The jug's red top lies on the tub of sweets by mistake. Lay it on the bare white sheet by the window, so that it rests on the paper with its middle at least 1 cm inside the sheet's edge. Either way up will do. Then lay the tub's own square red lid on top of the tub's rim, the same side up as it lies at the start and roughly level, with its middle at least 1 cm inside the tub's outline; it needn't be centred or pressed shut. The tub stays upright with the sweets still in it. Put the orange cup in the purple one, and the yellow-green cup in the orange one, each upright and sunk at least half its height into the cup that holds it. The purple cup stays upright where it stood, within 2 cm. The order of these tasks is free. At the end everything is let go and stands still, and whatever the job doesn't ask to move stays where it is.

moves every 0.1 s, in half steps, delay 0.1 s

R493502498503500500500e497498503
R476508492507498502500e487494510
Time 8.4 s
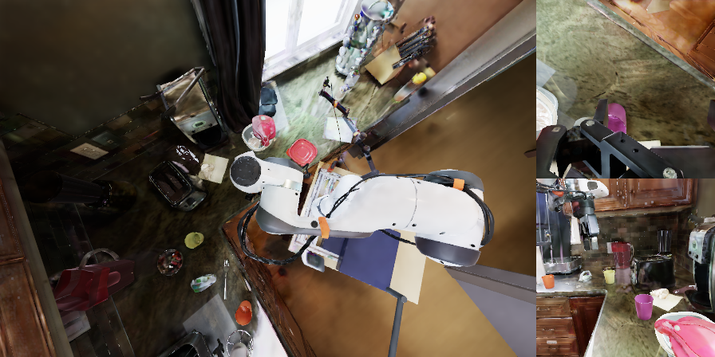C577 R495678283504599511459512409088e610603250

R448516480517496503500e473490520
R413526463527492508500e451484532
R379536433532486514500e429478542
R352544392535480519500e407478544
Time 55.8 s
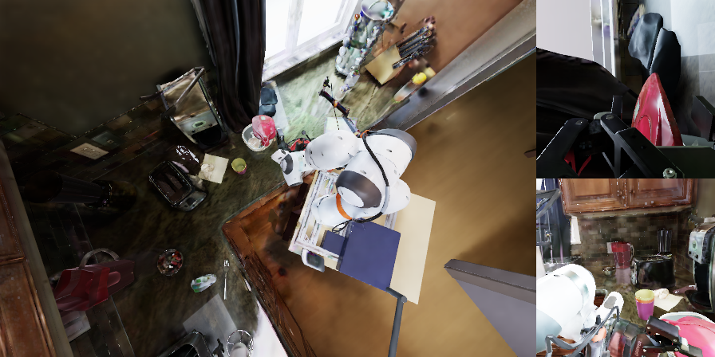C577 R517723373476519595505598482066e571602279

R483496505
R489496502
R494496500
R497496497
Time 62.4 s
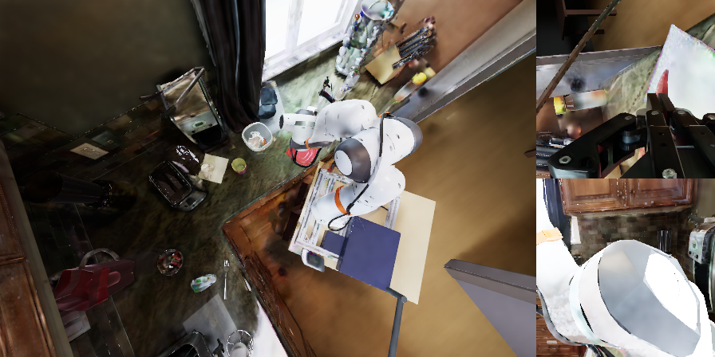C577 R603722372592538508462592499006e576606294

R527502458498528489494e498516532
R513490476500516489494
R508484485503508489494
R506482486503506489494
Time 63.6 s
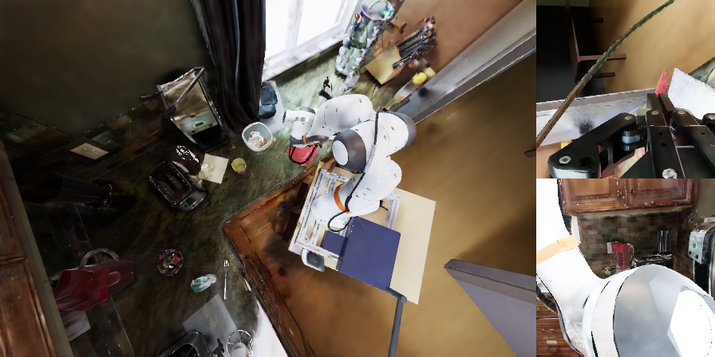C577 R608724365594534491466594503006e576609300

hold
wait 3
R503520500
R501542501
R501558501
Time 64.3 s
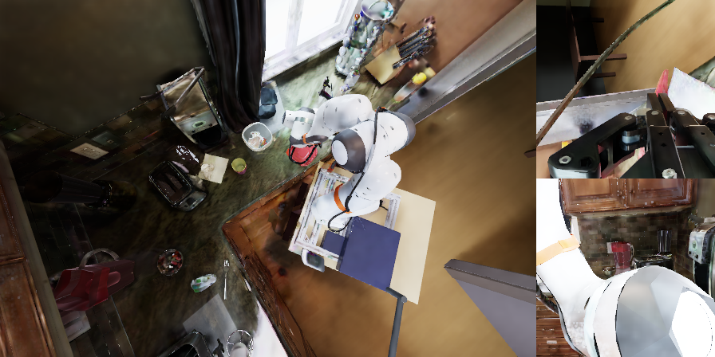C577 R608724365594533491467594503006e575609301

R500568506
R501564510
R500560514
R502546514502496517531
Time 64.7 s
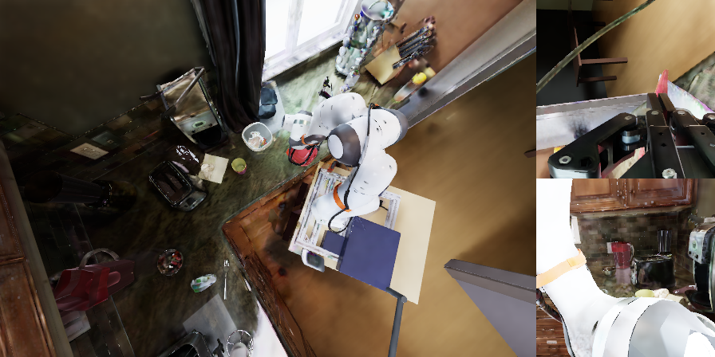C577 R608732364594532490468595503006e575612306

R502536514505496531531
R491520514505496531537
R483506508503496527528
R472498499501496518522
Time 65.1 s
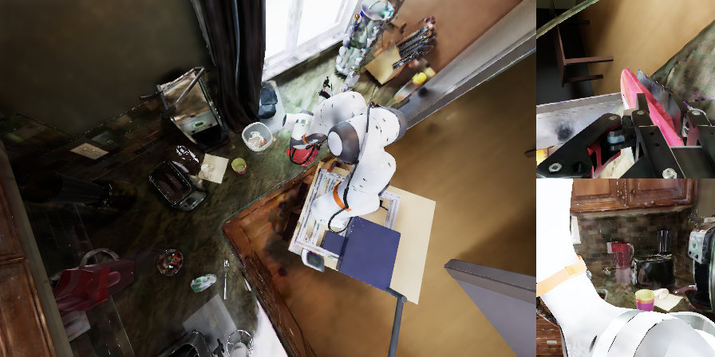C577 R607737366591540491460592505030e575613308

R459496495498496516513
R452498493497496511507
R448498497495496510500
R453450500497496508487
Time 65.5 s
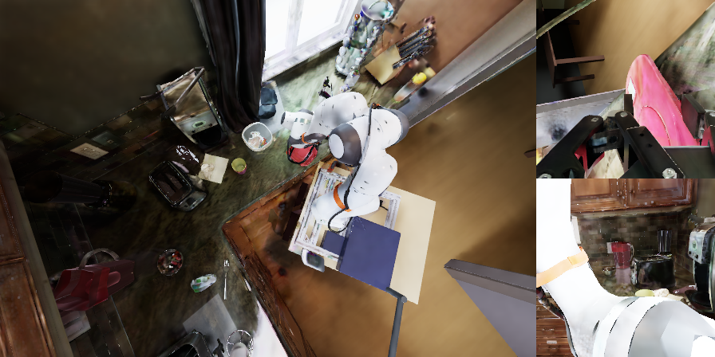C577 R602737367589544491456590506050e575612305

R462404500497496506483
R477408499496496504485
R487430495497496506495
R496462490496496504500
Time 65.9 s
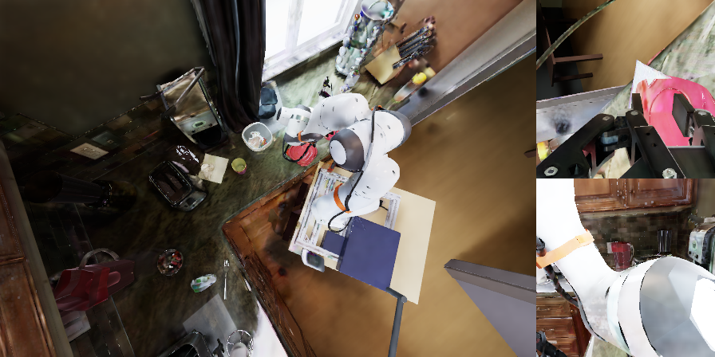C577 R597728368589545492455589506034e574610301

R502486487496498504500
R502498484494498503500
R502500484494498503500
R503498489
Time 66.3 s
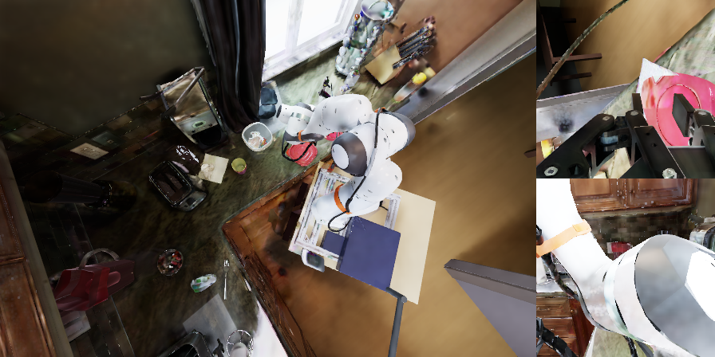C577 R596725368588546492454589506034e575608298

R502496493
R501494499
hold
hold
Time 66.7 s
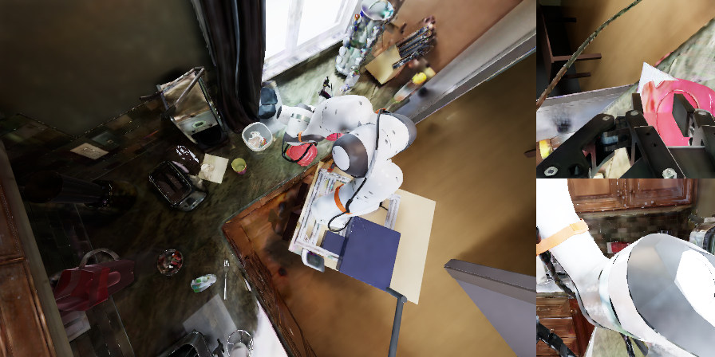C577 R597725366588546492454589504034e575607297

R501504501
R500506503
R499508501
R497506503
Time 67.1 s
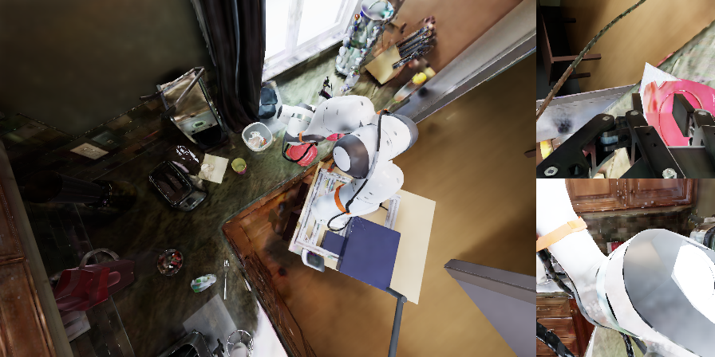C577 R597724366588546492454589504034e575607297

R497506503
R499504501
hold
hold
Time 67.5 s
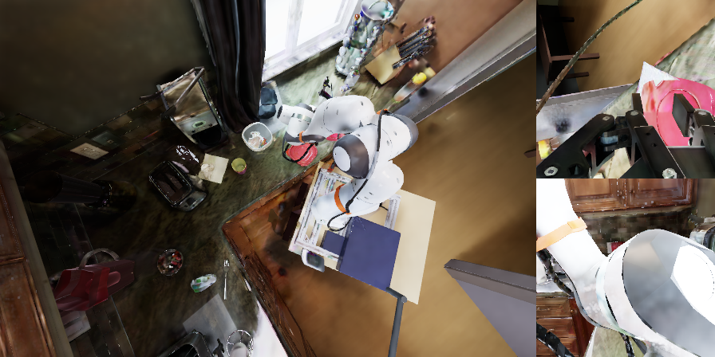C577 R597724366588547492453588504034e575607297

R494506497503502503500e499500499
R479514487507508513500e498494483
R454524472515516530500e500484462
R425528461524526546500e503474434
R391522454535534560500e513466408
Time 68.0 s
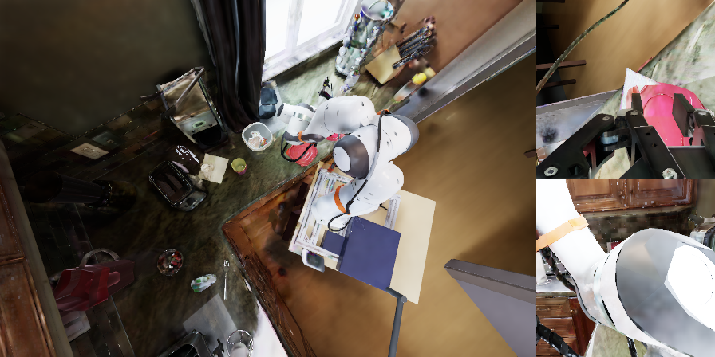C577 R592729364582556489445583508034e575606295

R361512458543540575500e527460389
R338496465547546585500e546462380
R331478475547552588500e564466382
R335462482541554588500e578474393
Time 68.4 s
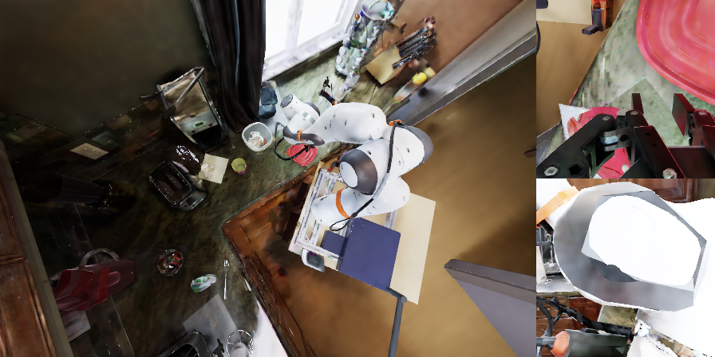C577 R570733361550586488422551536034e578602283

R349456486536552582500e586484413
R379458488526544569500e581490435
R420468485516534549500e564496457
R455484482506520527500e542498474
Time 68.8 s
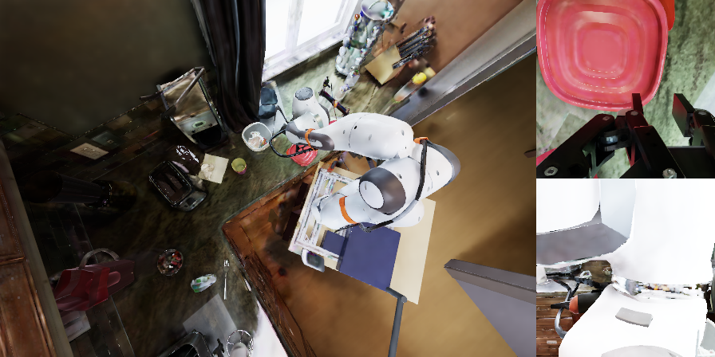C577 R548726362509600499421508561034e587599271

R478496482501512513500
R489504486498508504500
R492506488499506501500
R493506490
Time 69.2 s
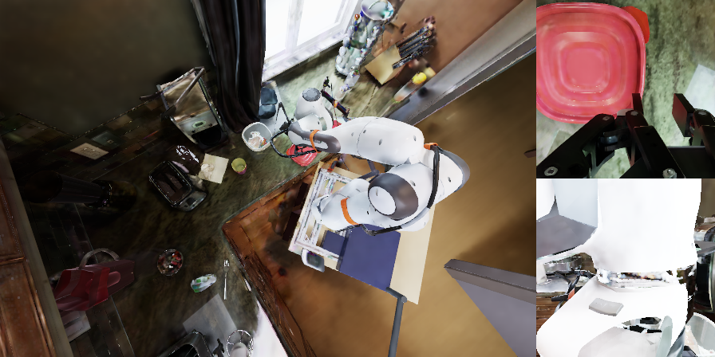C577 R545724361501600501424500565034e592599268

R493504490
R495504491
R497502494
hold
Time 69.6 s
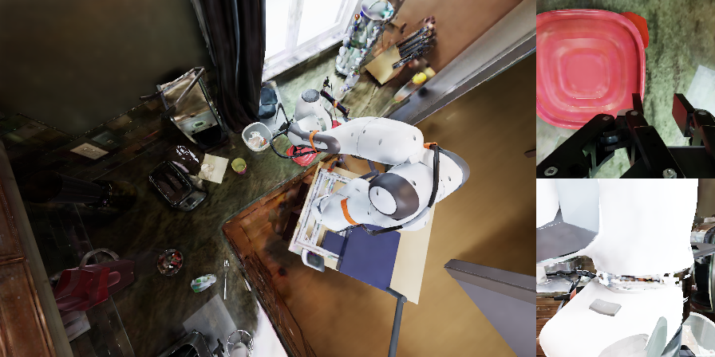C577 R544725360500600500425500567034e592599268

hold
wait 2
R501504499
R501512499
R500516500499498499500
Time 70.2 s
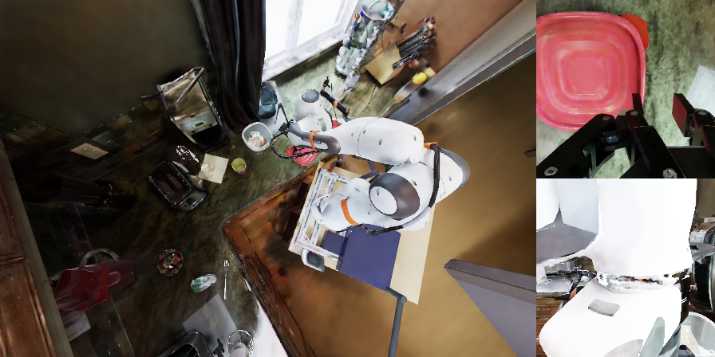C577 R544725360500600500426500567034e592599268

R501520501
R500524503
R500528506
R498530507500496500500
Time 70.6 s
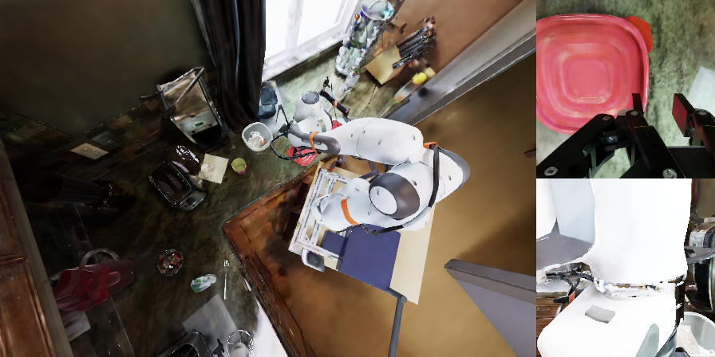C577 R544727359500600500426500567034e592599269

R498532507
R498532507
R498530507
R498530507
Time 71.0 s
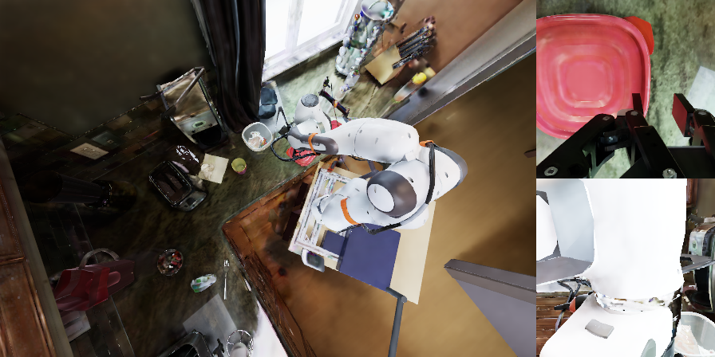C577 R544730358500600500426500567034e591599270

R497524508
R497526508499494499500
R497526508499494499500
R498530507499494499500
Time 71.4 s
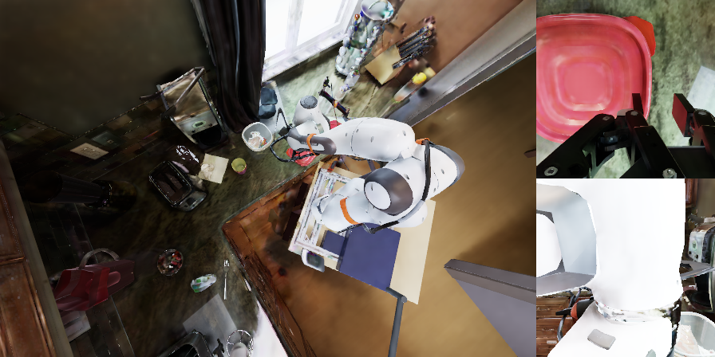C577 R544732358500600501425500567034e589599271

R498532507497494500500
R498532507497494500500
R498532507499494501500
R498532507500494500500
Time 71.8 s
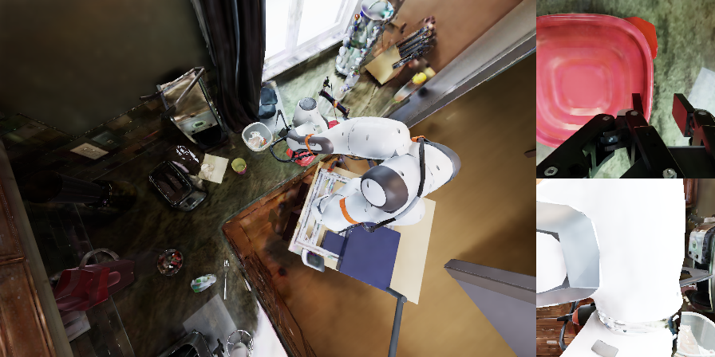C577 R544735358500600500425500566034e588600273

R498532507499494499500
R498532504497494500500
R498532507497494500500
R498532507499494501500
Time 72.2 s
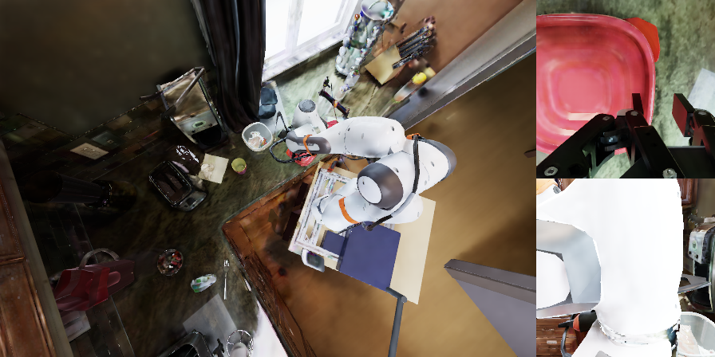C577 R544738358500600500424500565034e586600275

R500526508
R500526506
R500528506
R500530506
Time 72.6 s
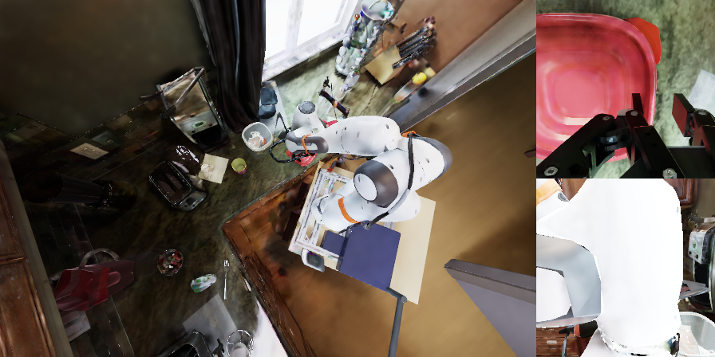C577 R544740358500600500424500565034e584600277

R500532506
R501530507
R500530508
R500532508
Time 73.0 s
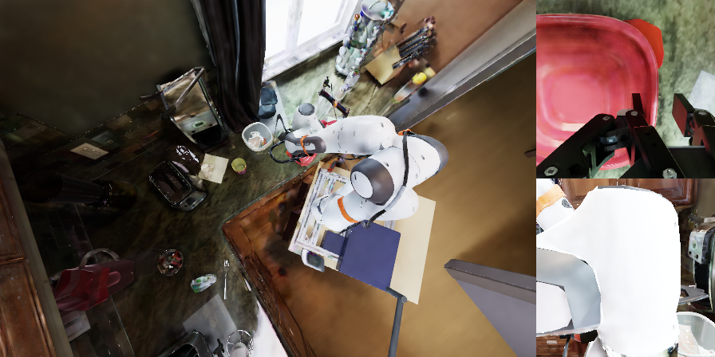C577 R543743358500600500424500565034e583600278

R501532507
R501534507
R501534507
R501534507
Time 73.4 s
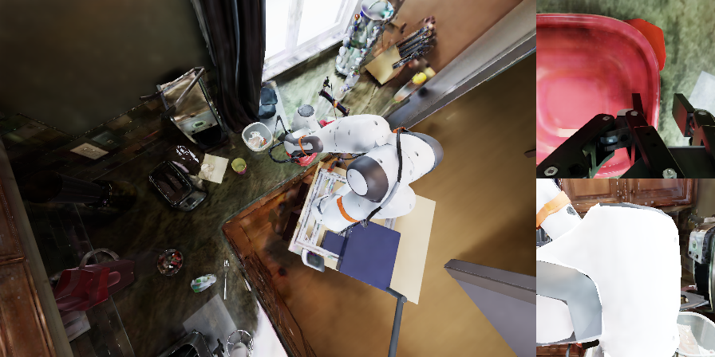C577 R543746358500600500424499565034e580601280

R501532507
R500500500500500500500
R500500500
hold
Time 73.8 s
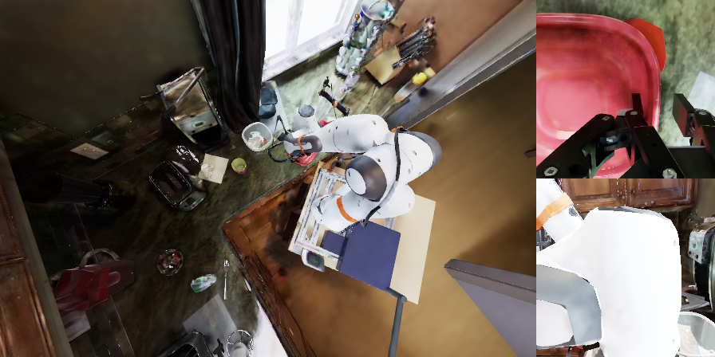C577 R543746359499600501424498565034e580601280

hold
R501500499499498499465
R503498500497494494465
R503498500497494494468
R503500500497496494478
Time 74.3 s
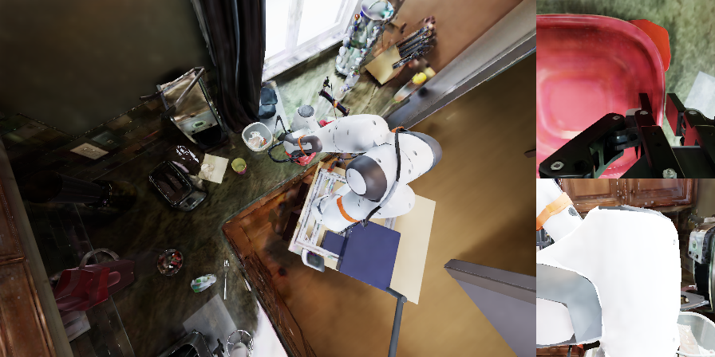C577 R543746359499600501424498564017e580601280

R503500500497498497488
R503498500
R504452502
R504406504
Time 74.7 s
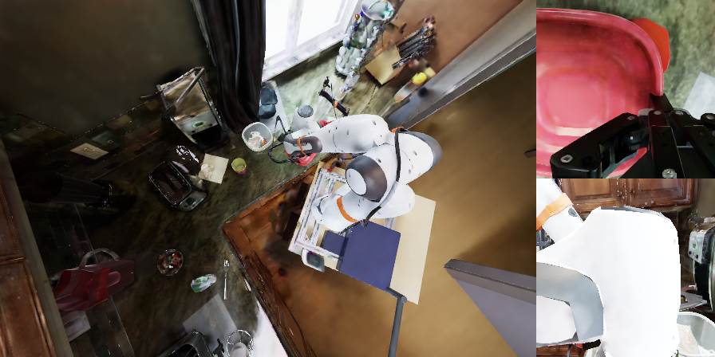C577 R543746358500600500423500564003e581601279

R503362506
R504336504
R507374502
R509424497
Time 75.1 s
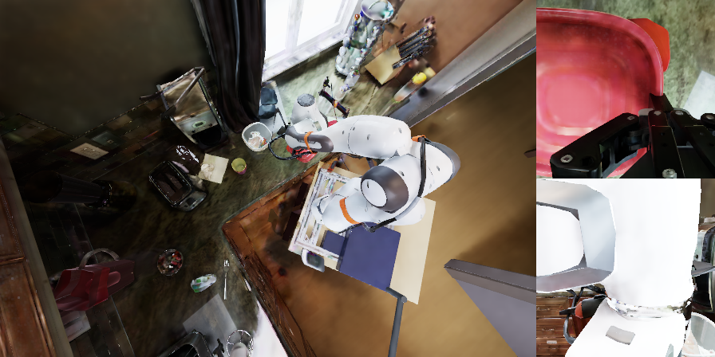C577 R543729359501600499422502563003e589599272

R509470495
R507498496
R506508497
R506508497
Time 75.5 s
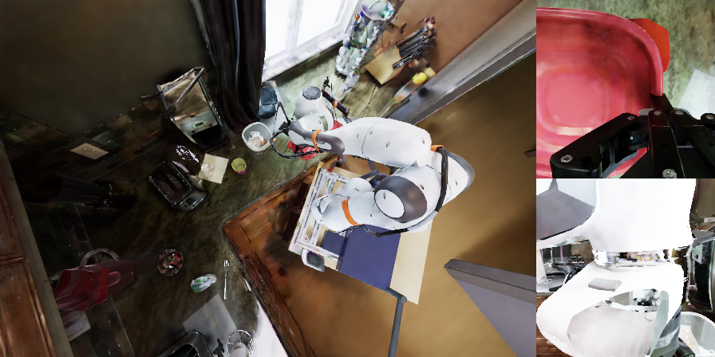C577 R543721359499600500423500563003e595599267

R503506500
R501504501
R500502503
R498502504
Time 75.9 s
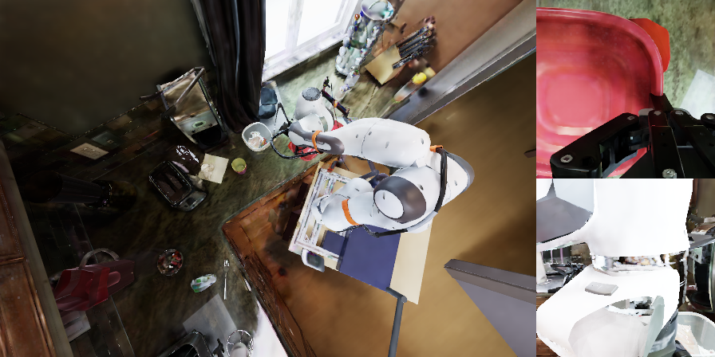C577 R544722359500600499423501563003e594599267

R498502504
R498500504
R498500504
R498500504
R497500506
R497500506
R498500504
hold
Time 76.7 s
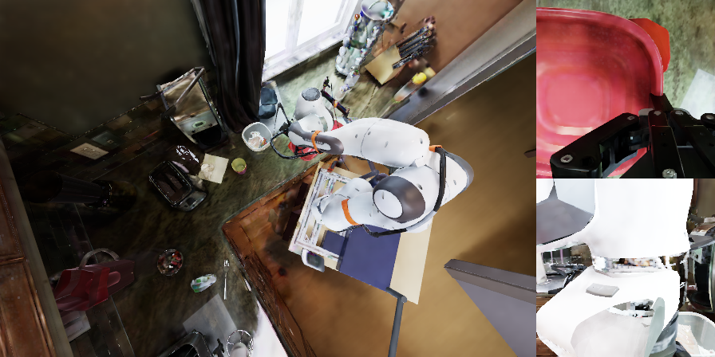C577 R544722359500600500423501563003e594599267

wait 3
R494498503500496500497e496500504
R478492509500486497497e487500510
R454484516502470496497e473500518
R423478523502450496497e457500527
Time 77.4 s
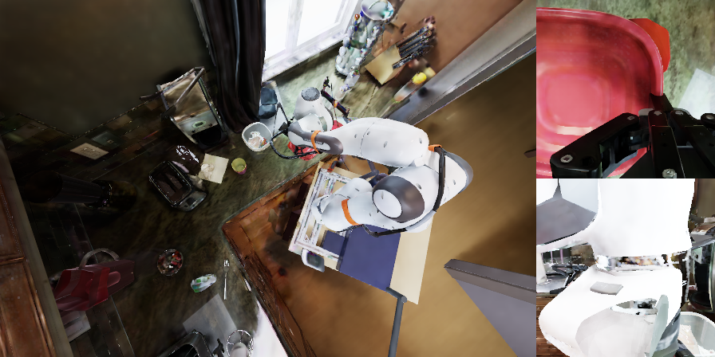C577 R542722360501600501421500561003e593599267

R393474524500434494497e441502536
R366474521499420493497e428504546
R340474511496410493497e418508553
R322478497493402493497e411512554
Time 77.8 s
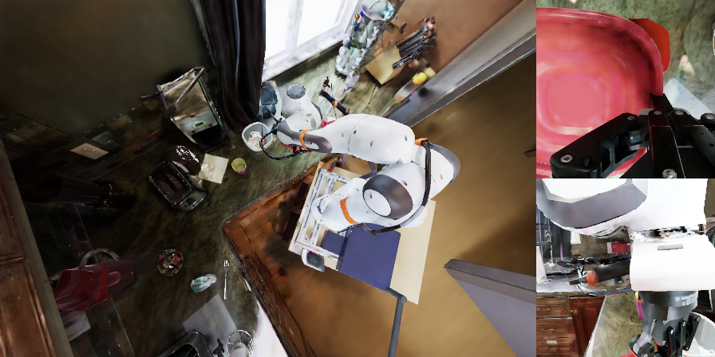C577 R531718363502600505408500538003e588599270

R311482480489398494497e408516554
R310486467487400495497e408520551
R317490458487404495497e414524548
R334492453487410498497e421524541
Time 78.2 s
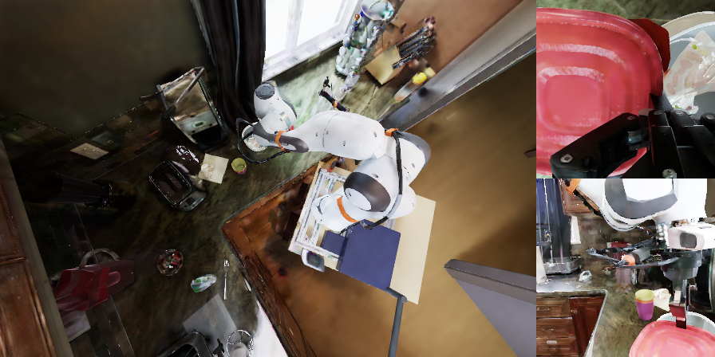C577 R503715361502600507401502489003e576601276

R356494452487422498497e431524535
R385494454487436498497e445520527
R420492465490454498497e460516519
R457492477490472498497e477510511
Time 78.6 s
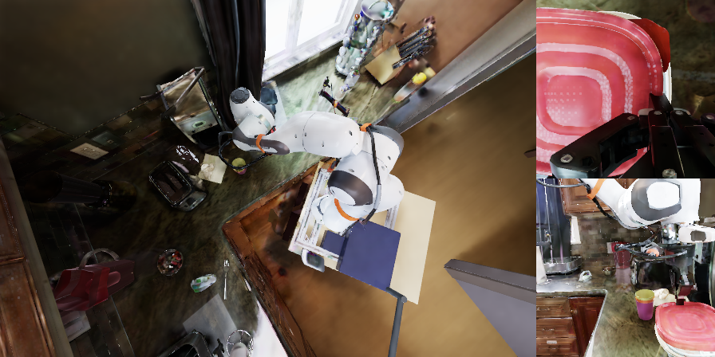C577 R478715354500600504415502448003e565604281

R482490487492486500497
R495490491493492498497
R499488490493494498497
R500488489493494498497
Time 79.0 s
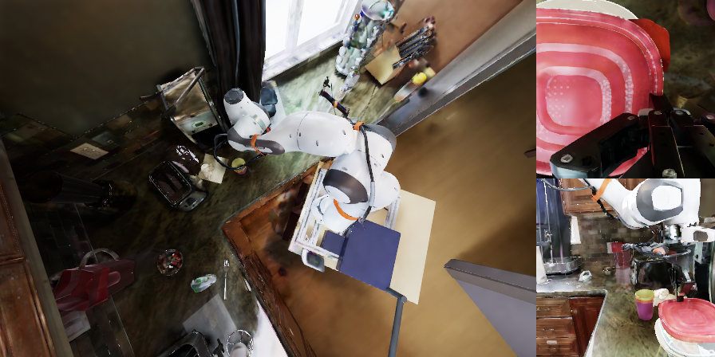C577 R474715353500600503418502442003e563605282

R500490489493496498497
R499492493
R499494496
R499498496
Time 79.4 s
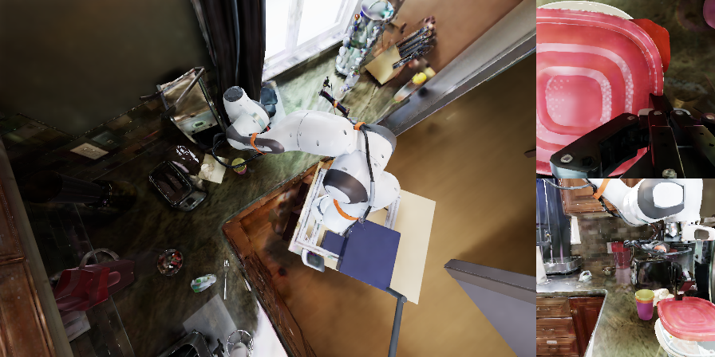C577 R475714352500600501419501441003e563605282

hold
hold
hold
hold
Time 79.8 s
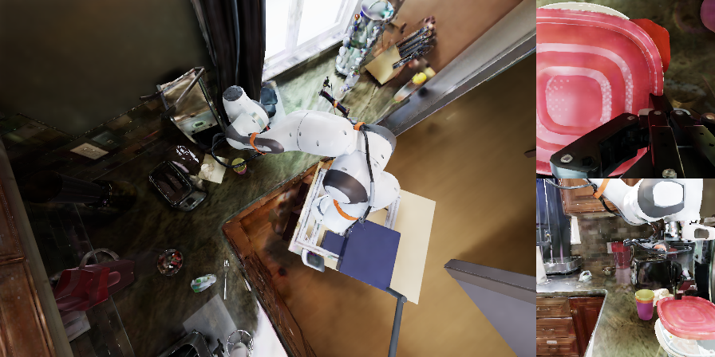C577 R474714352501600500420501440003e562605282

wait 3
R500512500
R501524499
R501532499
R501528499
R499526499
R497524500
